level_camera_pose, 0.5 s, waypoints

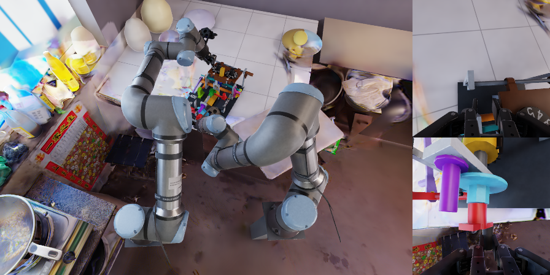R -75 1034 612, -34 83 45, 78 51 -36, 17. L 6 906 947, 37 90 22, 81 -20 -55, 27. Camera 1068, -2 89 47, 100 2 0
R481758403466583545578551464017 L502727487537590522581480445027

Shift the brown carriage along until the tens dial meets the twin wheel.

R481758403466583545578551464000 L503726486537590522581480445027
